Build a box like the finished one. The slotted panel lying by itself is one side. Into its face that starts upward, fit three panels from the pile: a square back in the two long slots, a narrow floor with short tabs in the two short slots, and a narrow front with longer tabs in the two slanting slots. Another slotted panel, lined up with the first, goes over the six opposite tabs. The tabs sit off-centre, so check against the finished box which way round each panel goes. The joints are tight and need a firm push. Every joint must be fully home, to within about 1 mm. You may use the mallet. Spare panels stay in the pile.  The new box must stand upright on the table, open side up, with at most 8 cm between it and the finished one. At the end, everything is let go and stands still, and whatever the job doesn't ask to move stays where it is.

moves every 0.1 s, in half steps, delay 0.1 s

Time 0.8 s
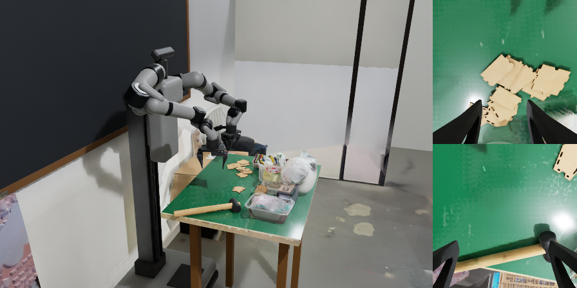C520 R496670646500600499600500496089e424579614 L519680731499600505562497578043e492616803

R519496510498462501500 L505514492502536493500
R519494510498462501500 L498520490502536495500
R519496510500462500500 L498520490504536494500e519502476
R521494509499464498500e517492505 L503516490504536494500e521498475
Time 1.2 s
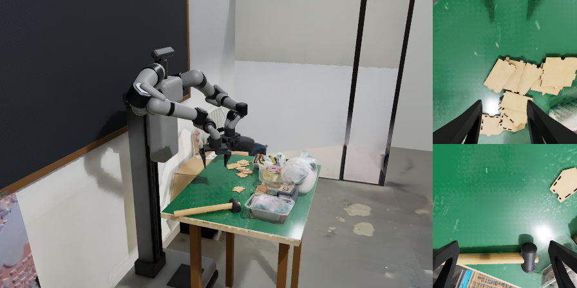C520 R499670649499600500597501523089e426579614 L518684731503600507580493559043e494618799

R520494508497464499500e519492506 L503512490504536494500
R523492511497462499500 L503516490504536492500
R521496511500464500500 L497520491504536494500
R514496503497478499500 L501504491501522497500
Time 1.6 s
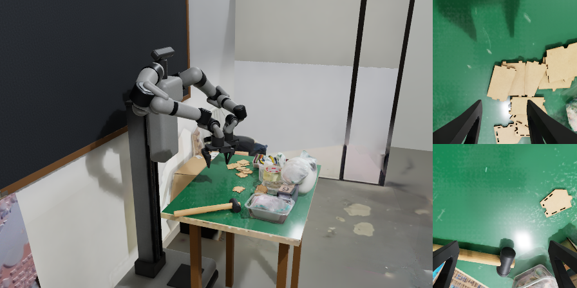C520 R502669652499600500588500547089e429578615 L517689731508599509592489537043e497618795

R512498504497480499500 L509496488499520496500
R513496506498474501500 L505506492500522496500
R513496506500476500500 L495508491501522497500
R514496503499480498500 L500506489500516496500
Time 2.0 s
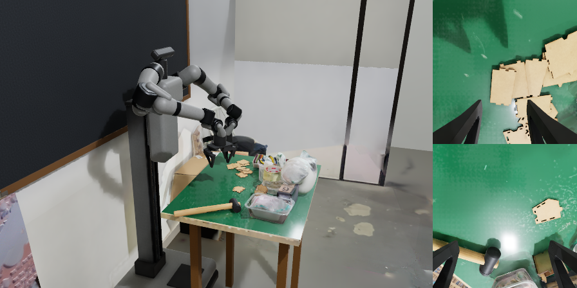C520 R504669654500600500579500561089e432579615 L517692730510599510596488523043e499615793

R512498504498480501500 L503504490499512496500
R514498503498482501500 L502506493499510498500
R510498503498484501500 L500508494500508500500e508478493
R506500500499490498500 L496508495e512466491
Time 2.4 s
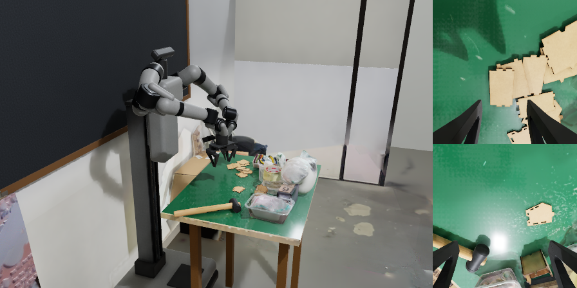C520 R506668655499600500571500571089e434580615 L517694730513599510598486515043e499615793

R506498500499490498500 L512500493
R509498501500488500500 L520496491498500494500
R510500503500486500500 L506506493
R510500505500486500500 L502510495e510470492
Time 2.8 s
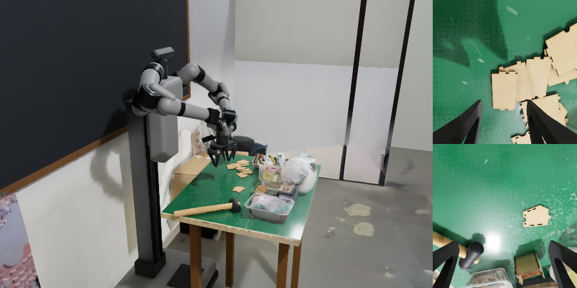C520 R507668656499600500565500576089e435580615 L517694730513599510598486514043e500611791

R508500505500486500500 L502510495e513462489
R509500501499488498500 L513498495
R507500502499490498500 L521496488495500493500
R507500502500488500500 L510506492
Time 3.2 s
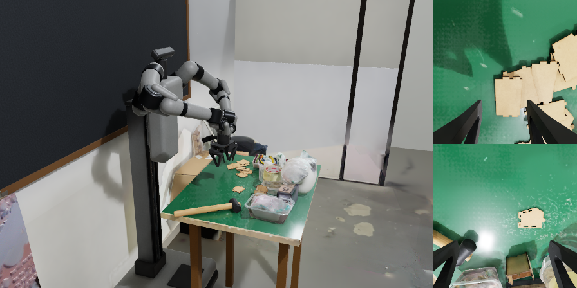C520 R508668657499600500558500582089e437581616 L517697730512599510598486514043e502607790

R510498505500486500500 L505510496e510474488
R510498503500486500500 L501512497e513468483
R507500502500492500500 L511498494
R506500498 L518490485
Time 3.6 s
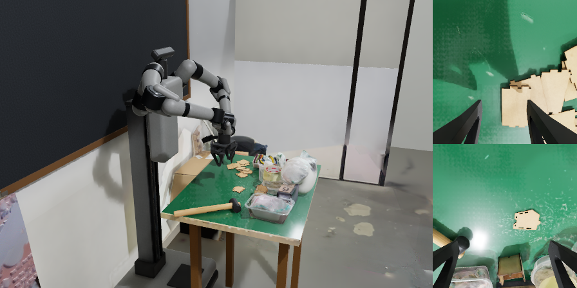C520 R509668658499600501551500586089e439582616 L516699731511599510598487514043e503604789

L507496489
L505498492
L505498492
L505498492
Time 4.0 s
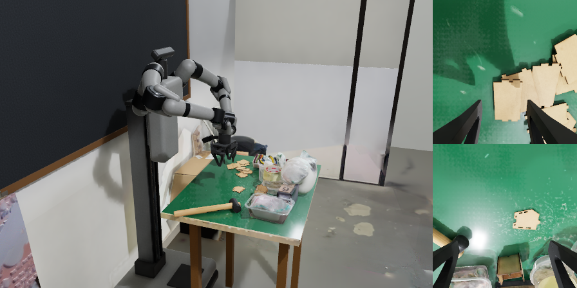C520 R509668658499600500550500586089e439582616 L517699731513599510598486514044e503603788

L504498494
L505498496
hold
hold
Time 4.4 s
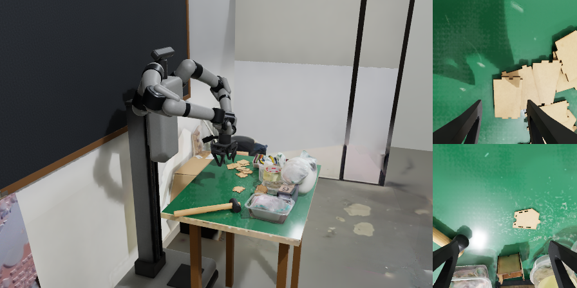C520 R509668658499600500550500586089e439582616 L517699730513599509598486514044e503603788

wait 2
L502504499
L504508499498502501500
L503510497
L498510501e508476486
L496512500e509472484
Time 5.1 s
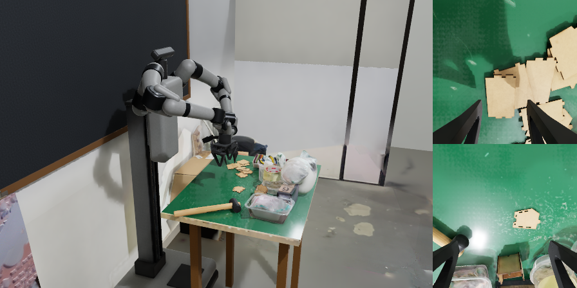C520 R509668658499600500550500586089e439582616 L519700729514599508598486514044e503603787

L504504500
L511502494497500499500
L502508499
L501510502498502501500e505482490
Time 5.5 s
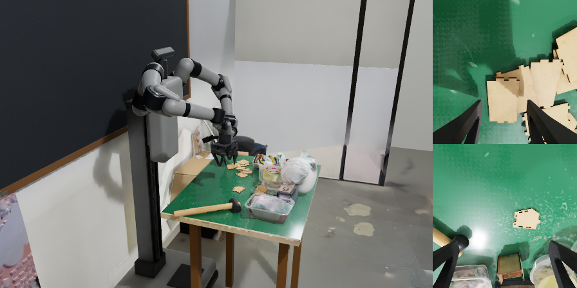C520 R509668658499600500550500586089e439582616 L519701729513599507598486514044e505600785

L497510499e505480485
L499506503
L505504496
L498508501
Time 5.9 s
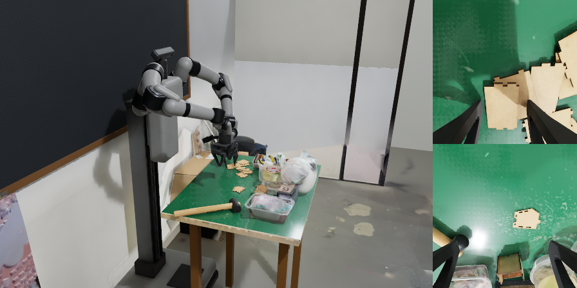C520 R509668658499600500550500586089e439582616 L519703729514599506598486513044e505598783

L496506501e505490490
L496502501e505488490
L494502502501500502479
L496500501501500502479
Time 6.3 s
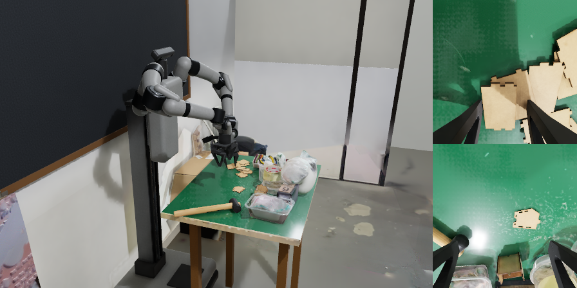C520 R509668658499600500550500586089e439582616 L520704729514599506598486513039e506597782

L494502502501500502488
L496502501502500499493
L496502501500500500493
L499500503500500500493
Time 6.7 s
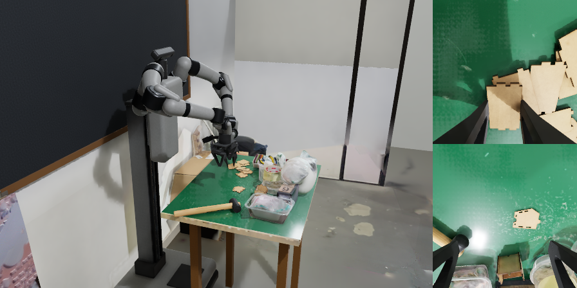C520 R509668658499600500550500586089e439582616 L520704729514599506598486513030e506597782

hold
L496502501
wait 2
R501500504500498500460 L498498501
R502498506502498499460 L498496501
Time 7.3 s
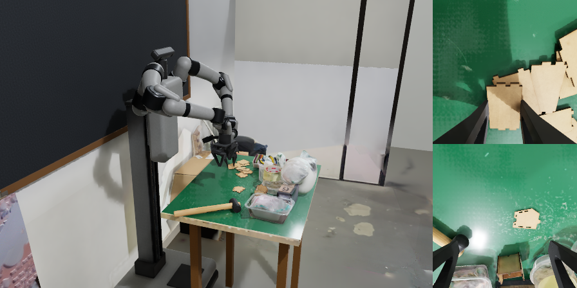C520 R509668658499600500550500587082e440582616 L520704729514599506598486513030e506597782

R506494515506494498460 L500484500
R509492518508490497471 L500472500e500470496
R507496514506492498487 L502476499e502470493
R507496514506494498500 L511474490495500498490
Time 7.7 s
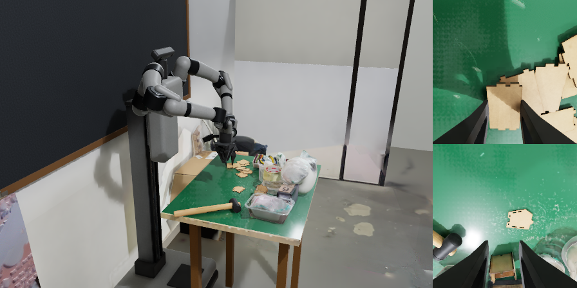C520 R510667660500600503546497589028e440582616 L518702730512599507598487513030e506595782

R508494516508492497500 L510472486491502499490
R510492522508490497500 L503468484491502499490
R509494520508490497500 L506472483487502499490
R510494522508490497500 L506476475481504501490
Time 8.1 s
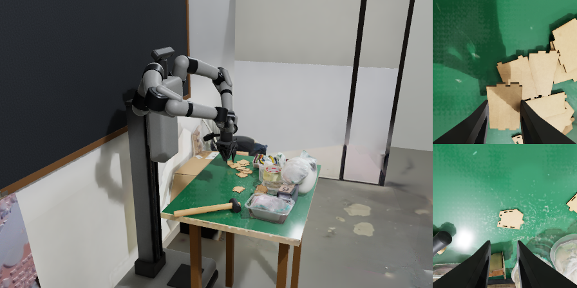C520 R512666663501600507541493591026e442583616 L518697727512599501598488513030e505590783

R509494520508492497500 L506478475479504501490e489466506
R509492520509490497500 L505480473477504500490e491466503
R509492520509490497500 L512480470476506498490
R509494520508490497500 L517480470476504498490
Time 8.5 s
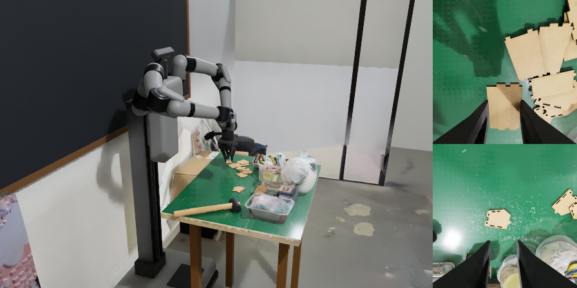C520 R514664666503599512534488593026e444584617 L517694722510598486599492511030e503585785

R508494523508490497500 L508484476477504500490
R509494520508490499500 L506484475477504500490e493476498
R509492518508492499500 L502484471477506502490e495474493
R506494515506496498500 L510486481485502499490
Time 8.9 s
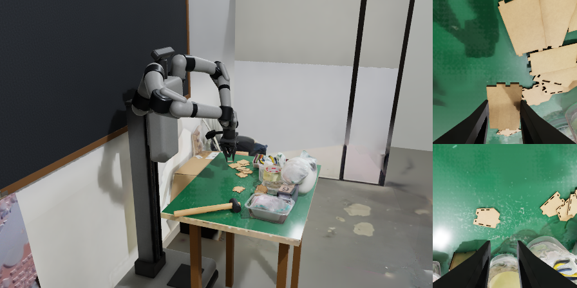C520 R516663669503599517528483595026e446586617 L518692717508595469599495509030e501583787

R504494518506494498500 L517480470482504496490
R507494519508492497500 L508482469478504499490e499486492
R510492522509490497500 L508482469477504500490e500484489
R507496512506494498500 L509490484487502500490
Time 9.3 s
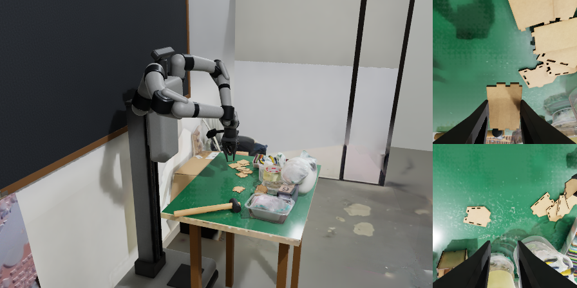C520 R517662672503598521523479595026e447586618 L519689712507590456600496507030e501581786

R505496513506494500500 L509482471483504500490
R506494517506492500500 L507482468478506499490
R509492520508490497500 L511482466476506498490e505492485
R504494518506494498500 L506490483485502499490e506484476
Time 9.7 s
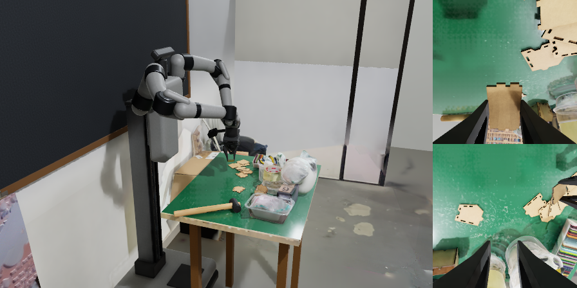C520 R518661675503597524518476595026e449588618 L519686707504583445600497504030e501580785

R506496515506494498500 L506488481485504501490
R506498515506494500500 L511474460476506498490
R506496517508492499500 L510480464475504501490
R503496514506496498500 L502492482485502501490e508498480
